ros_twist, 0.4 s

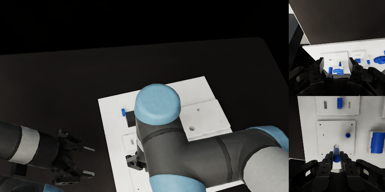R 389 -35 98, -1 0 -100, 24 -97 -1, 15. L 403 130 99, 5 -67 -74, 100 7 0, 51. Camera 153 -10 755, 57 -1 -82, -2 -100 0

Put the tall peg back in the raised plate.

right_twist: {linear: {x: 0.196, y: -0.136, z: -0.019}, angular: {x: -0.02, y: 0.19, z: 0.00}}
right_gripper: {position: 0.000}
left_twist: {linear: {x: 0.001, y: -0.001, z: 0.000}, angular: {x: 0.00, y: 0.00, z: 0.00}}
left_gripper: {position: 0.052}
